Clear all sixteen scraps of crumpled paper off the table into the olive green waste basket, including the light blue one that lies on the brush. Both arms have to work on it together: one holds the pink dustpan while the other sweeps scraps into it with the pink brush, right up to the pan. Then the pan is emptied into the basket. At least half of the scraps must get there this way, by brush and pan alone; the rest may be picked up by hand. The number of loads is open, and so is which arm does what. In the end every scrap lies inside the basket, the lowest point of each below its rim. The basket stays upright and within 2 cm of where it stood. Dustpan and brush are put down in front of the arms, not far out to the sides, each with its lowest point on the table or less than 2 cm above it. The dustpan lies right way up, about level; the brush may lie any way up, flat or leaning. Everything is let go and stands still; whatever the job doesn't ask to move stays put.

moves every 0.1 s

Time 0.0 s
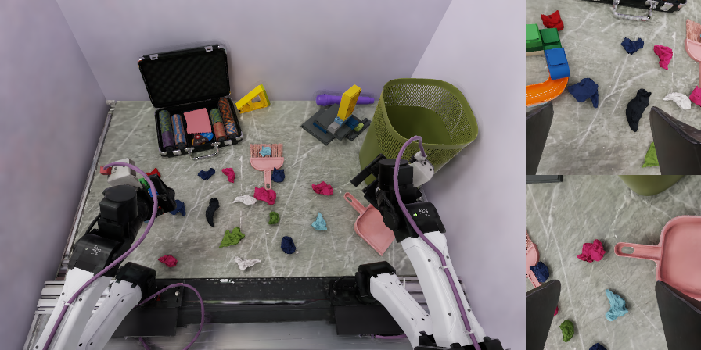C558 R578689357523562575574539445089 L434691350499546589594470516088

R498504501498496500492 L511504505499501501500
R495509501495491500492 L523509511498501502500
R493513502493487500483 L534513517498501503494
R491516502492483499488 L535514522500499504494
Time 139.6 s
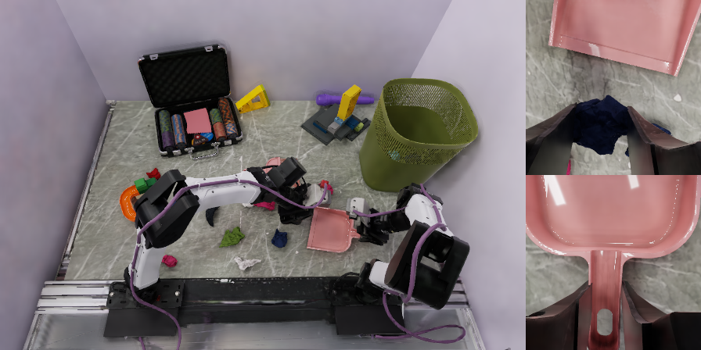C558 R578732338445582513523500597026 L534724351566575498497500400045

L501492501
hold
L501503498
L501504498
L501504499
L501504498
L501503498
L500504499
L500503499
L500503499
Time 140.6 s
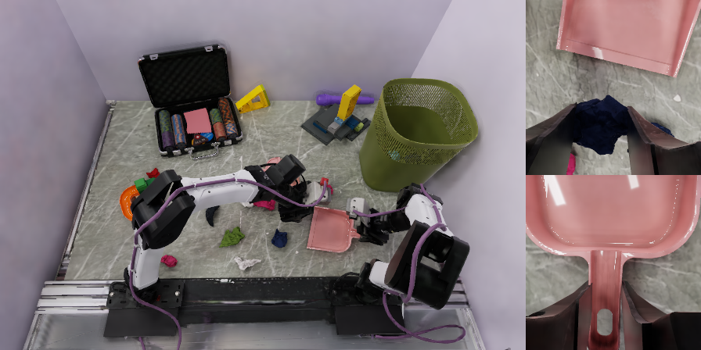C558 R578732338445582513523500597026 L535722351568574499497501400045

L500504499
L499504499
L499504500
L499504499
L498504499
L498504499
R496496497501503504490 L493501501498501497490
R493493494502506507490 L489497503498501494490
R483488495503507512490 L482491506498502489490
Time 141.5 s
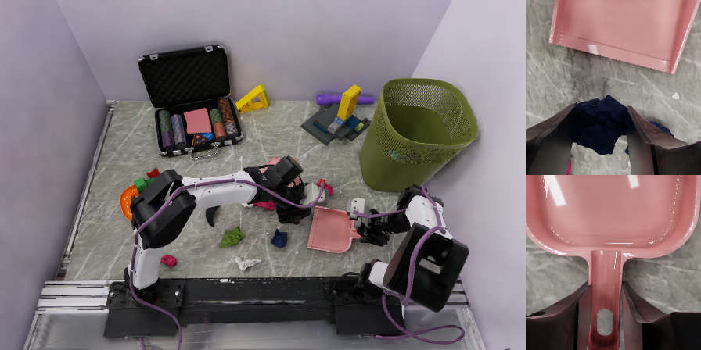C558 R578732337445582516526499597026 L532725351568573496496498400045

R472484496504508516490 L478478512500503483490
R460484506503504515490 L482466513502504479490
R453486513501502514490 L487460513503505477490
R453488519500500511490 L493463509503506480490
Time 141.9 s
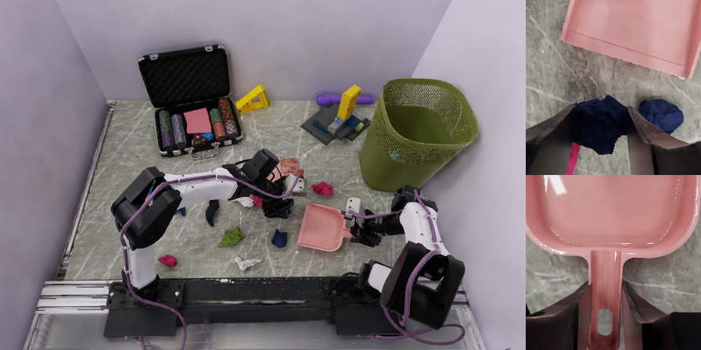C558 R569728337438576517525498597026 L525722355578562495497495400045

R456491525500502510490 L492470506502506482490
R458492530501503509490 L490474504502506483490
R457491532501503508490 L488474504502506483490
R456490534502502508490 L489474505502505483490
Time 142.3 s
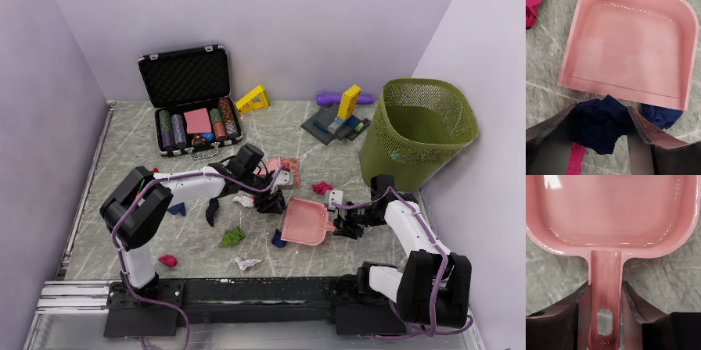C558 R557728342434574514521501598026 L520718357585552491493494400045

R456490536501502508490 L491473506503505483490
R458488539503502507490 L493476504503505485490
R469486537505503506490 L496479502503505488490
R472484537507503505490 L503486500503504491490
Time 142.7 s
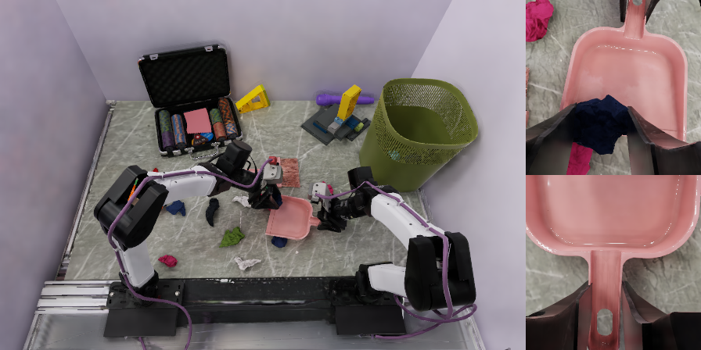C558 R546728346431572510520505598026 L518715359590541489490495401045

R476484534507503505490 L509492499503503493490
R476486532506501504490 L510499498502502495490
R478487530506501503490 L510503499500502496490
R485488527507501503490 L507506498
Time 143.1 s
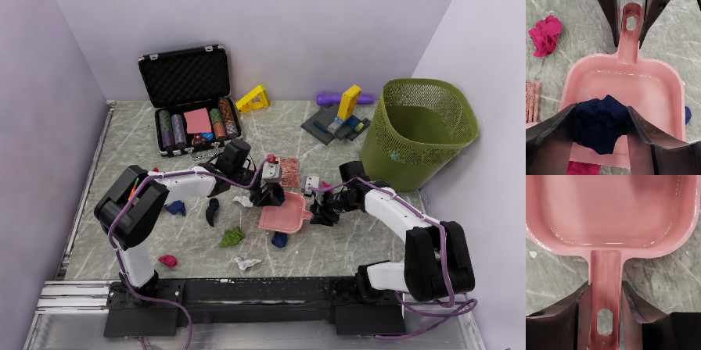C558 R541727350430571510519506598026 L520713361593537490489500401045

R489488523507502502490 L508510496
R493489521507502502490 L508510495
R494489519507501502490 L510509494
R494490519507501501490 L510510494
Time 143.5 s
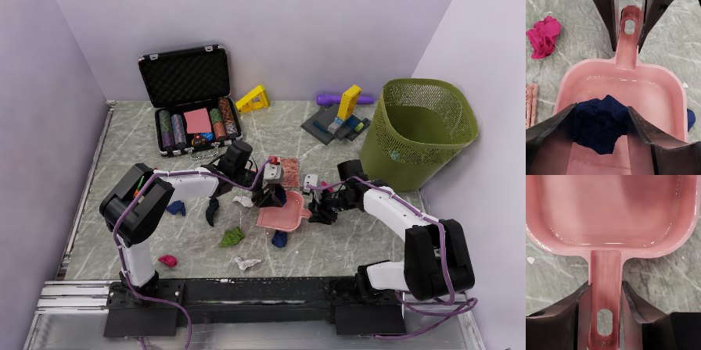C558 R540727351430570511520506598026 L521715361593536489488499401045

R495490518507501501490 L510511494
R495491517506501501490 L510510496
R497494511504500501490 L508508497
R499498505 L506506497
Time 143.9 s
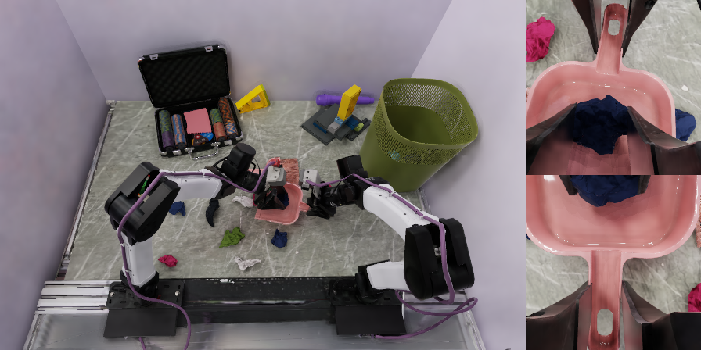C558 R539724356429569515521500598026 L523717360593535488487498401045

L504504498
L503503499
L503504498
L503504498
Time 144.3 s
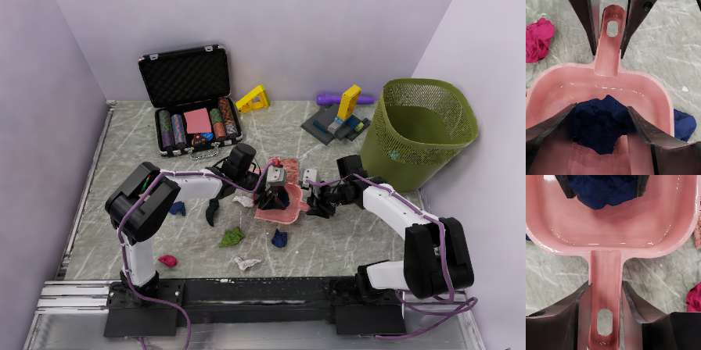C558 R539724356429569515521500598026 L524717359593535488487498401045

L503504498
L502503500
L501502502
L500500503
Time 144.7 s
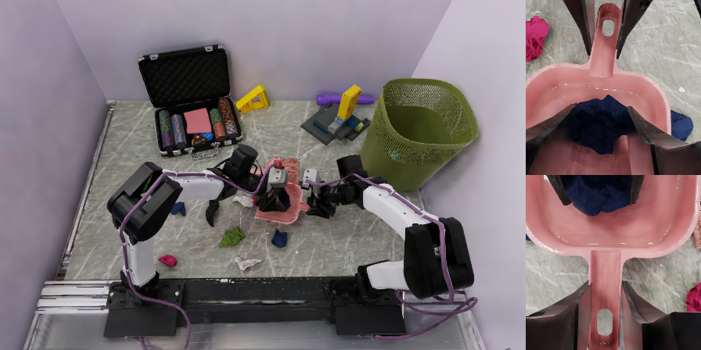C558 R539724356429569515521500598026 L524718358592536487487497401045

L500499503
L500498502
L500498502
L500498501
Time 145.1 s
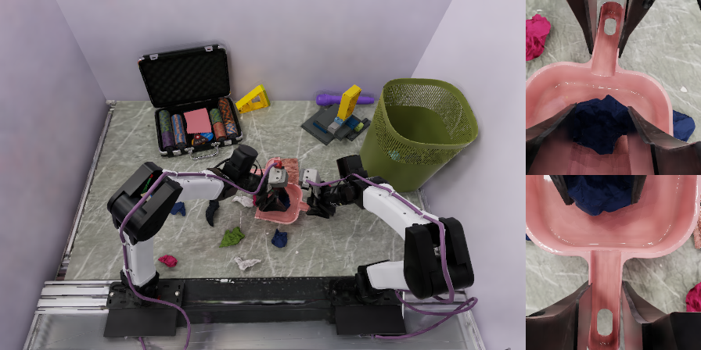C558 R539724356429569515521500598026 L524719359592536487488497401045

L500498501
L500498501
L500498501
L500498501
hold
L500498501
L500498501
L500498501
L500498501
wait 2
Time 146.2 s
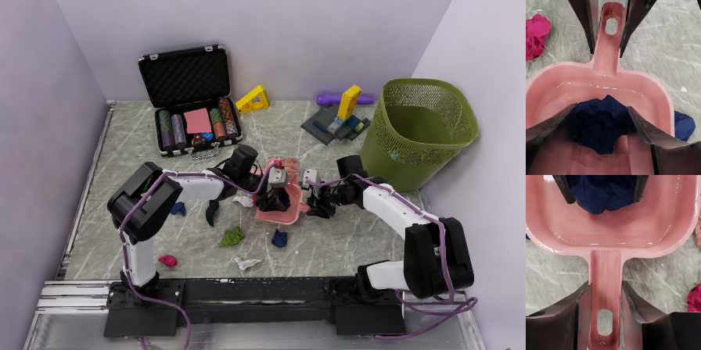C558 R539724356429569515521501598026 L524719359592536488488497401045

L500498501501500500526
L500498500501500500526
L500499500501500500525
hold
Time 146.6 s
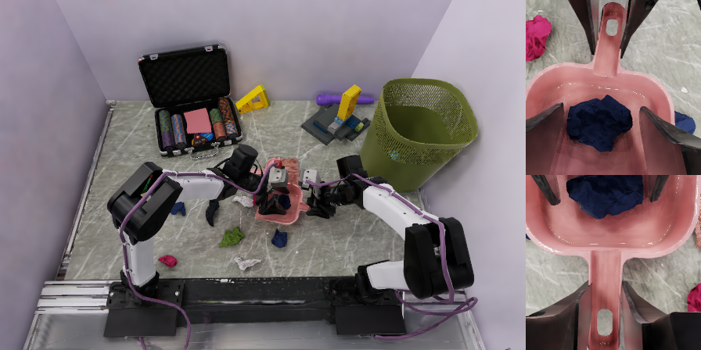C558 R539724356429569515520501598026 L524718359592536488488497401069

hold
hold
hold
L488491502
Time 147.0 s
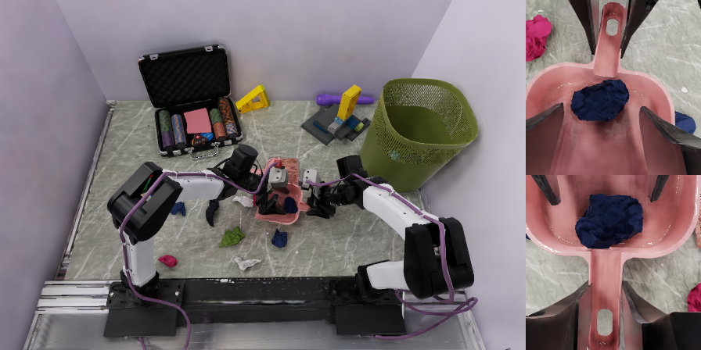C558 R539724356429569515520501598026 L524719359592536488488497401069

L476482504502499499500
L464477506502496501500
L455474507502494502500
L458485501500495503500
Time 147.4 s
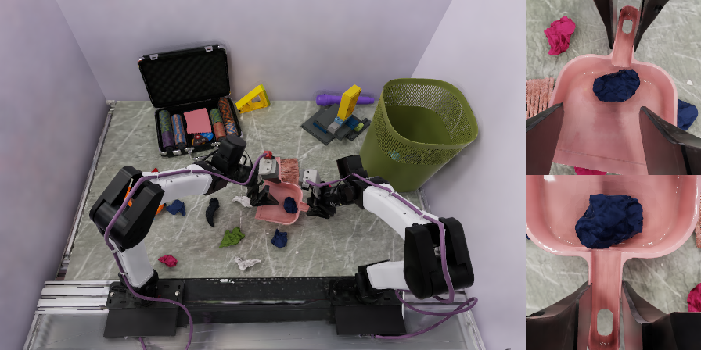C558 R539724356429569515520501598026 L516709364593536495494503400069

L456502498497492508500
L454516498494488512500
L462520497494489512500
L459519501495485513500
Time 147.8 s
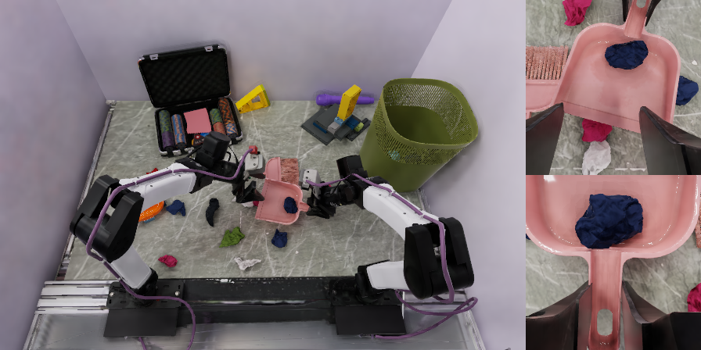C558 R539724356429569515520501598026 L505708366590542504503502400069

L457518504495483514500
L462518503495485512500
L457517506494483513500
L455518506493482514500
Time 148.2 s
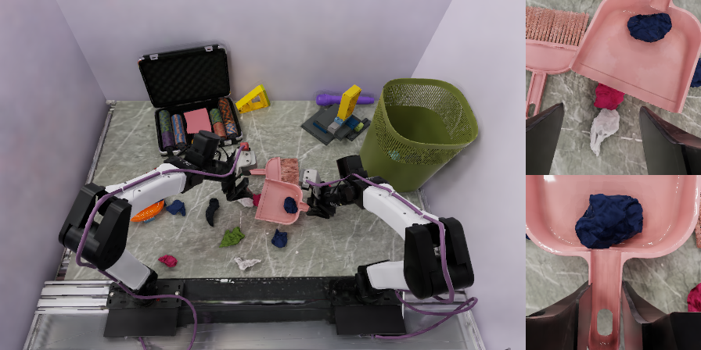C558 R539724356429569515520501598026 L496709369584551517518503402069

L462519502493485512500
L458518503493483513500
L456518503492482513500
L462517502492484511500
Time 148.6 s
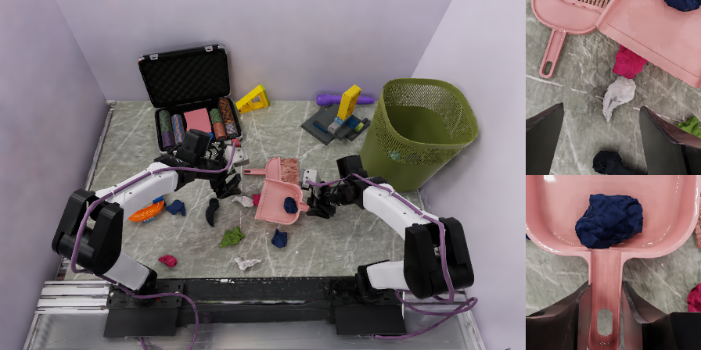C558 R539724356429569515520501598026 L485711372575561527532503405069

L457516504491482511500
L456515505490481512500
L463512503492484509500
L460508507492482510500
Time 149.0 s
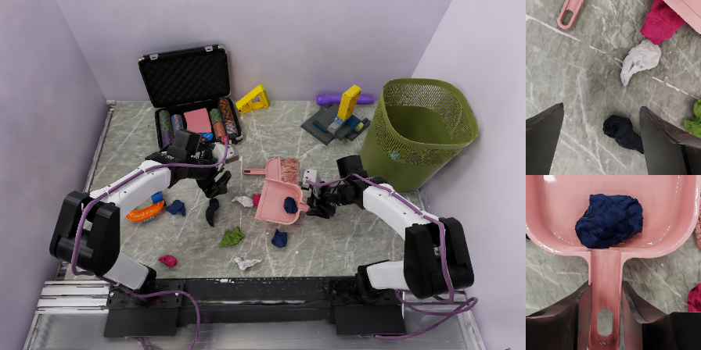C558 R539724356429569515520501598026 L474715374563570533546501411069

L460504509492481510500
L466502509494483508500
L462503511492481508505
L459508509490480509505
